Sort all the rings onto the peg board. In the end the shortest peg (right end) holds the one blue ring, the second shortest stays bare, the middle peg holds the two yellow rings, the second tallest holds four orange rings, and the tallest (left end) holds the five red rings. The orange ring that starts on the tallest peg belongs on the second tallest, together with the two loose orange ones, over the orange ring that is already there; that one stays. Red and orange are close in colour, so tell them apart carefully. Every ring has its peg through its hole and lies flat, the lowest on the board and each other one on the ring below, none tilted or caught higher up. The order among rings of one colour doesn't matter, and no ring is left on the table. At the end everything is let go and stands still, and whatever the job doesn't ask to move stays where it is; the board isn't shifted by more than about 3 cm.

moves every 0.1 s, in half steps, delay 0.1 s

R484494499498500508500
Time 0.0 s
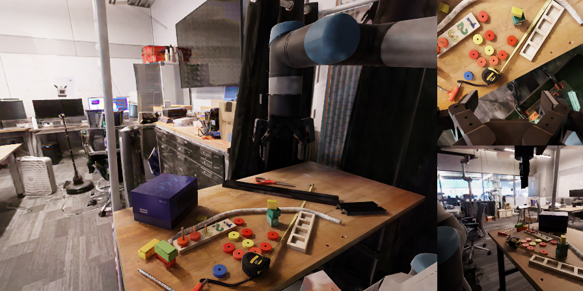C514 R537545385500600500600500501085

R468488498497502514500
R442470504494504528500
R425454511494506534500
R404424526495506544500
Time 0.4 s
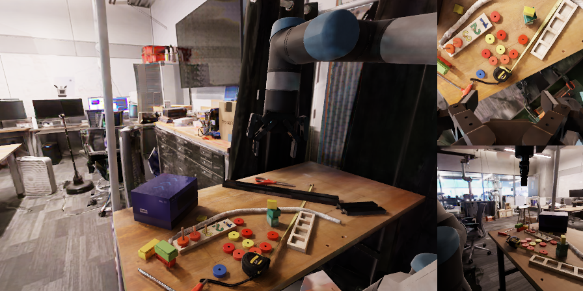C514 R528540386486599497599514499085

R396406534497506548500
R387372549500506556500
R382350559502504558500
R383316573506502563500
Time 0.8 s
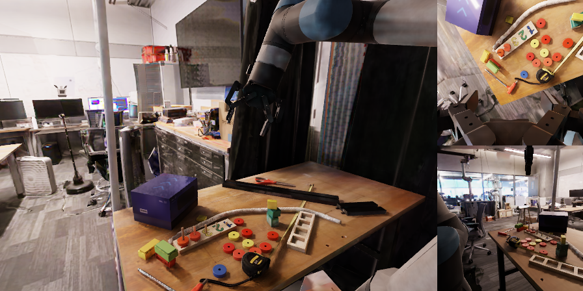C514 R511522392458591498591542496085

R387298577510500565500
R401266582516498569500
R411248581520496569500
R437226572528490570500
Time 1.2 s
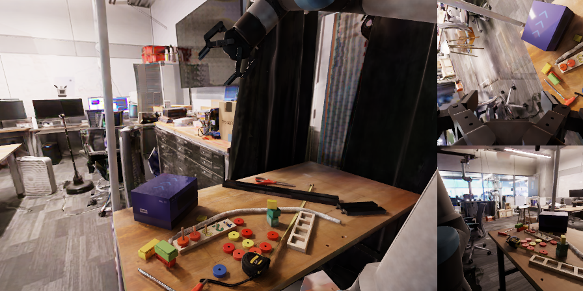C514 R489477408421561504562579503085

R454218561532488568500
R487216541538482567500
R508222529540480563500
R546240501549476557500
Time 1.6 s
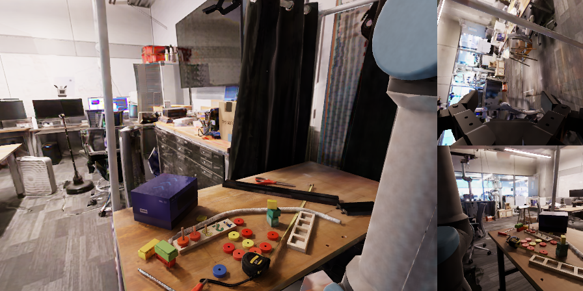C514 R484425416403522505522593528085

R565256482553476549500
R585304461554478537500
R564384466539486520500
R579404451541484517500
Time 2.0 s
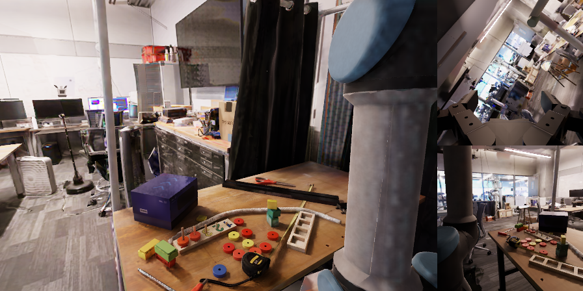C514 R496388411400497494494582557085

R601412424553482511500
R629412400568480506500
R625476390567488488500
R617510385563492480500
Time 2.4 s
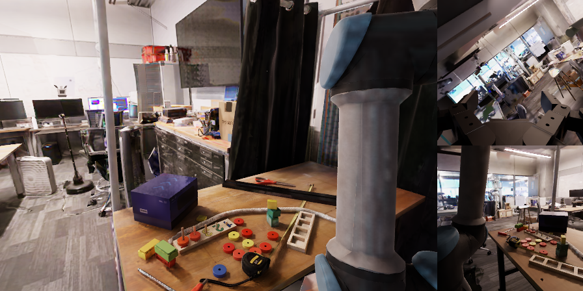C514 R513375396402497483484559579085

R599562386556502463500
R583590389553508453500
R554630401542520439500
R532648408534526432500
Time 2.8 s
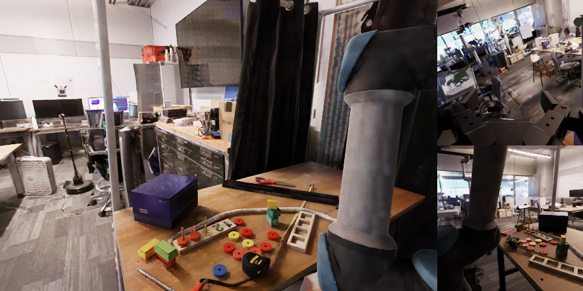C514 R532390373405530490498525597085

R500670430521536427500
R483680447513540427500
R461670478500544434500
R466616496497532458500
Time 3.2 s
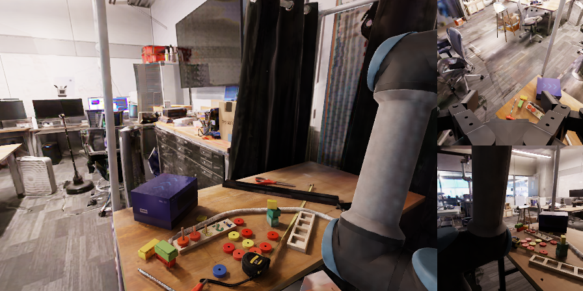C514 R531421362429569515529509595085

R447626513491538457500
R430650536483546453500
R402694562476560442500
R394696598469560452500
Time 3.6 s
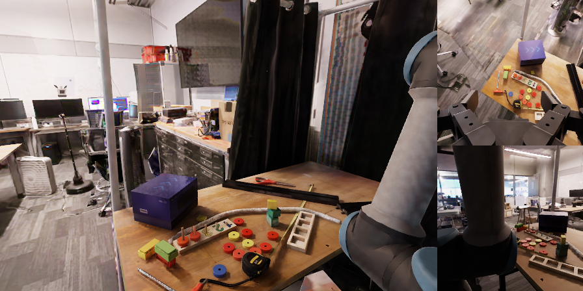C514 R518449368460588524557504582085

R391696613469560458500
R399696638468558466500
R405696646470554472500
R423684645473546480500
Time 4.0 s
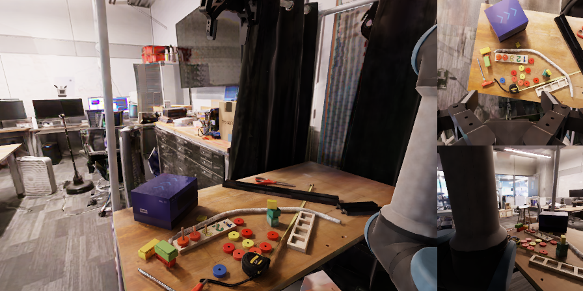C514 R502480388487598516581501559085

R433674638477542485500
R451644615483532491500
R458622596484526493500
R470578558490516497500
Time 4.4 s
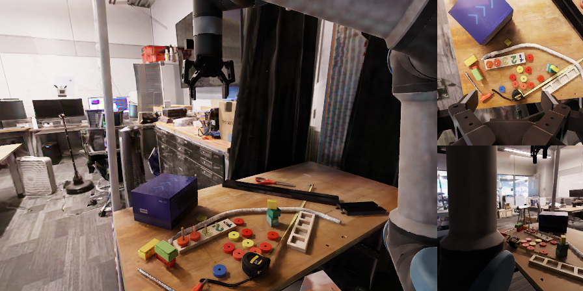C514 R490512413499600503593500536085

R478552537494510498500
R487520513
R494510508
hold
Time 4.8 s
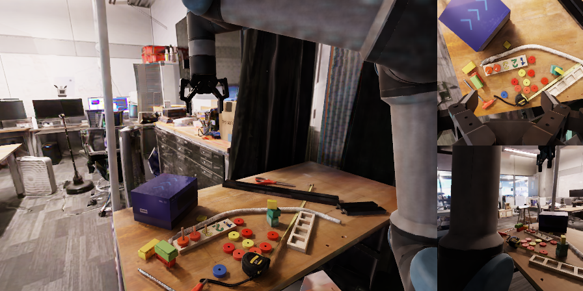C514 R487519417501600500595499532085

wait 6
R489518489500514500500
R477538479500528500500
R460576459500542500500
R451600449500546502500
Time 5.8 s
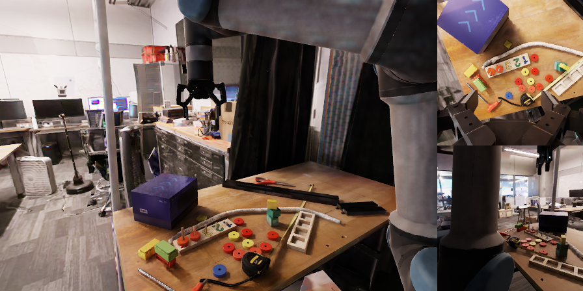C514 R483526414501600500598499518085

R447622445500552502500
R451626449500556500500
R459630455500558500500
R463634458500560500500
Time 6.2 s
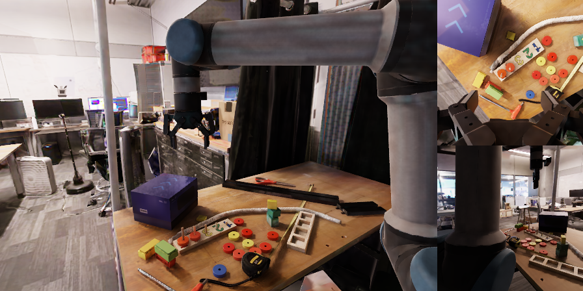C514 R474549405500600500599500483085

R470640466500560500500
R474644470500560498500
R481646477500558498500
R485648481500558500500
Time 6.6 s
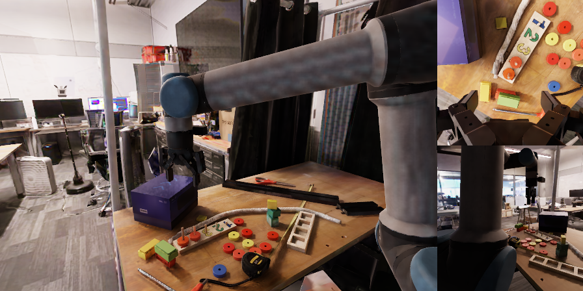C514 R469571400500600500588500452085

R491632487500554500500
R495618492500552500500
R498584494500544498500
R500564496500540498500
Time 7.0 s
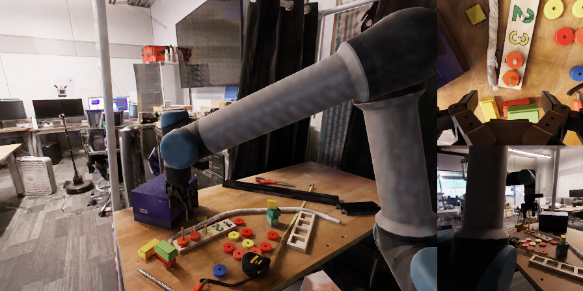C514 R467596398500600500563500422085

R502530496500522498500
R502516498500510500500
R502504498
hold
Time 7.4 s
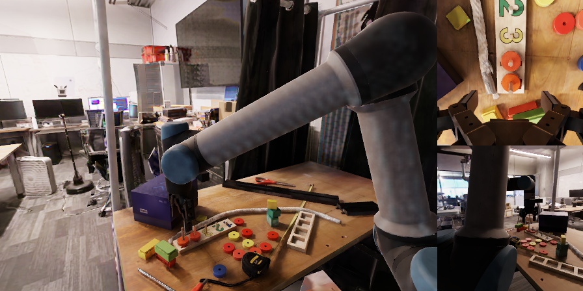C514 R467600398500600500555500416085

hold
hold
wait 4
R500524498500500500461
R502548498500500500461
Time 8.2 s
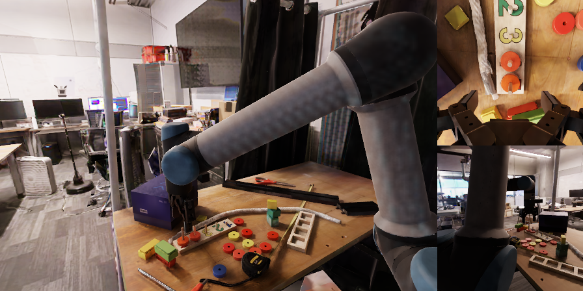C514 R467600398500600500555500416084

R502568498500500500462
R502570498500500500477
R500548500500500498491
R500526500
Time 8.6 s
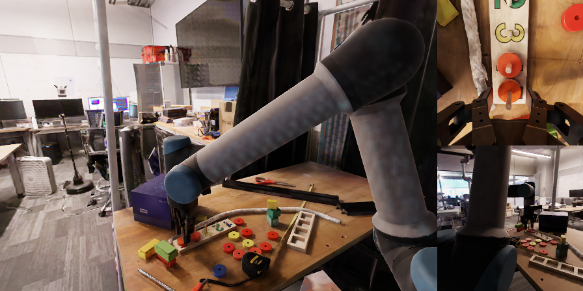C514 R468611398500600500555500416046

R500504500500500500460
R500502500500500500460
R500500500500500500460
R498500500500500500467
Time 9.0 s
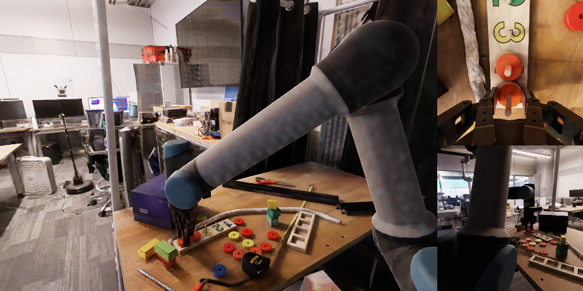C514 R468612398500600500555500417033

R498500500500500500467
R498500500500500500467
hold
hold
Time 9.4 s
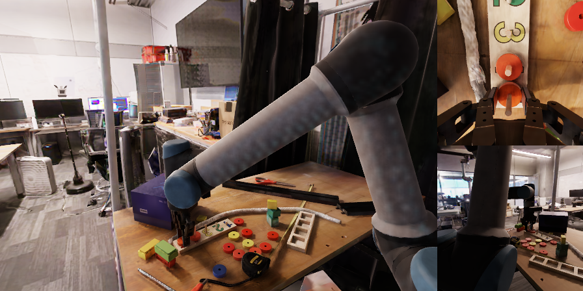C514 R468612398500600500555500417033

hold
R500474500
R500448500
R500410500
R498392500
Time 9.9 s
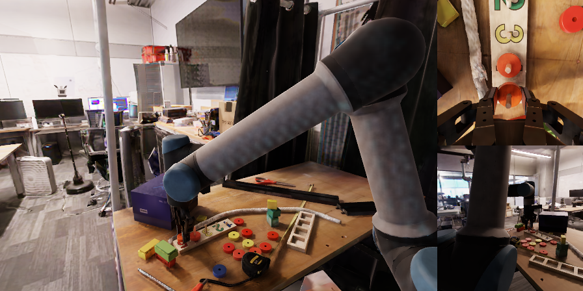C514 R468607398501600500555500417033

R523416519
R548454537
R552496539
R536510526500498502490
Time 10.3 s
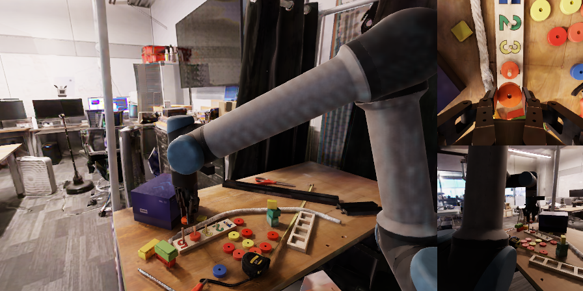C514 R473595401501600500555500417033

R515518511
R508518504
R502516500
R502516500
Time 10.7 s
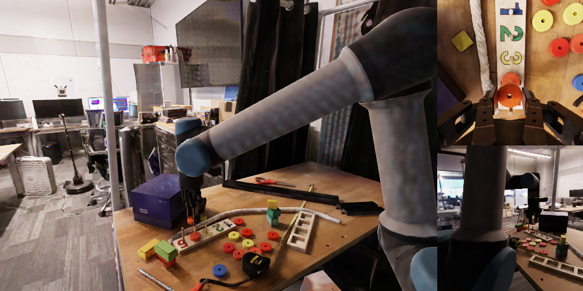C514 R476598404500600500556500417033

R502510500
R502504500
hold
hold
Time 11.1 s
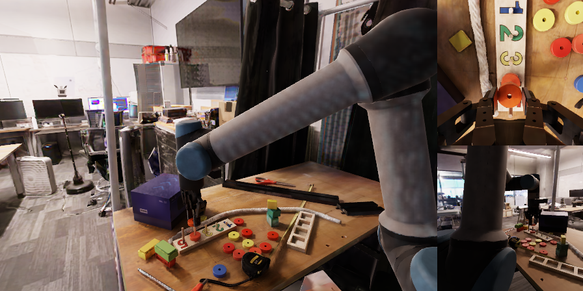C514 R476600404500600500556500417033

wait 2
R502506500
R504510498
R504512498
R502512500
R500510500
R500508500
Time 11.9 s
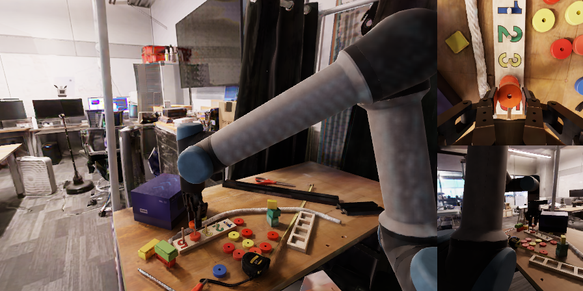C514 R476602404500600500556500417033

R500508500
R500508500
R500506500
hold
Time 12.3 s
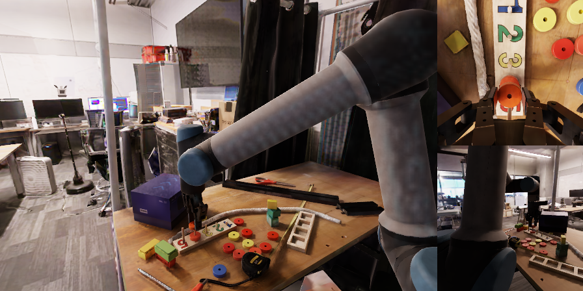C514 R476603404500600500556500417033

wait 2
R500514500
R500524500
R500534500
R500532500
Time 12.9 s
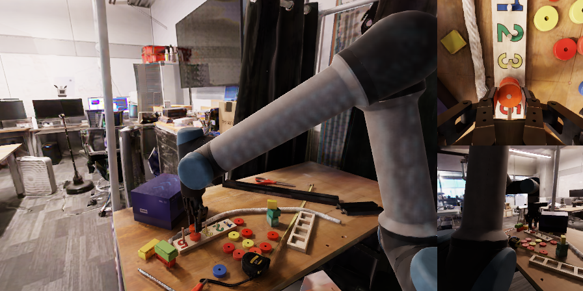C514 R476606404500600500556500417033

R500526500
R500518500
R500508500500500500517
R500504500500500500517
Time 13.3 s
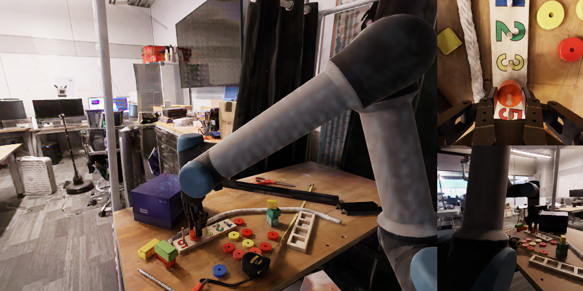C514 R476609404500600500556500417033

R500502500500500500517
R500502500500500500511
hold
hold
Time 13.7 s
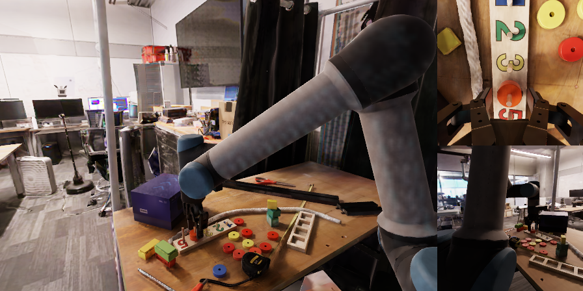C514 R476610404500600500556500417049

hold
R504474498500504500500
R506450496500508500500
R531436484500536500500
R552442471500560500500
R579462455500584500500
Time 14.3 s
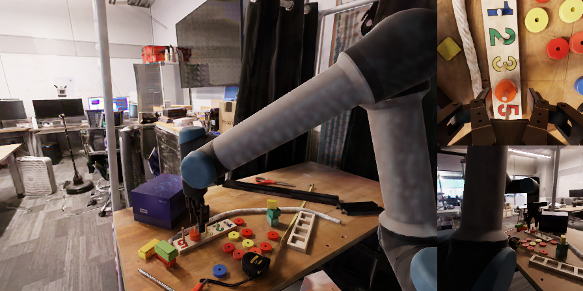C514 R482602401501600500539499408049

R587480449500592500500
R594496446502598502496
R593500448502598502500
R587516451502590502500
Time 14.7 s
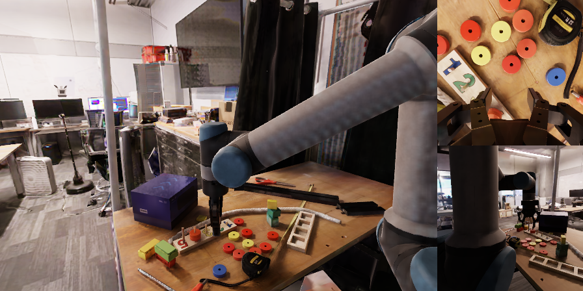C514 R498600392500600500480500402045

R581530457500582500500
R550540471500554500500
R525538486500532500500
R502522496500510502500
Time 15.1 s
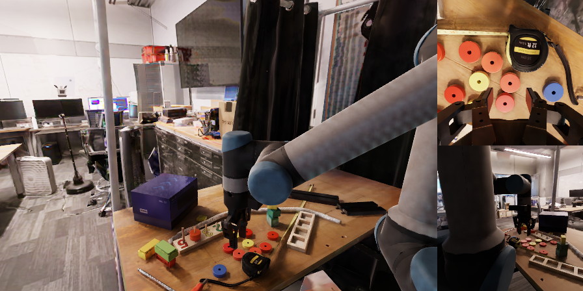C514 R509607386501600500445500417045

R500508498
hold
hold
hold
